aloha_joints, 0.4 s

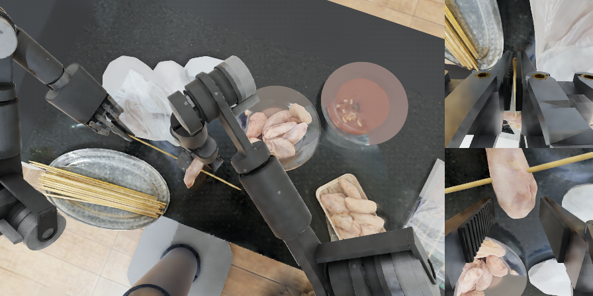R joints -29 102 39 -62 42 110 -107, 455 -3 118, -1 0 -100, 31 95 0, 43. L joints -120 -110 92 -98 -22 133 -115, 441 180 110, -19 -50 -84, 98 -9 -16, 3. Camera 371 -88 832, 16 6 -99, 35 -94 0
[-2.093, -1.925, 1.606, -1.718, -0.383, 2.319, -2.003, 0.04, -0.500, 1.778, 0.681, -1.085, 0.731, 1.916, -1.869, 0.58]

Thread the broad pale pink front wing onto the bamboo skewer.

[-2.093, -1.925, 1.606, -1.718, -0.383, 2.319, -2.003, 0.00, -0.467, 1.750, 0.721, -1.113, 0.749, 1.975, -1.807, 0.65]
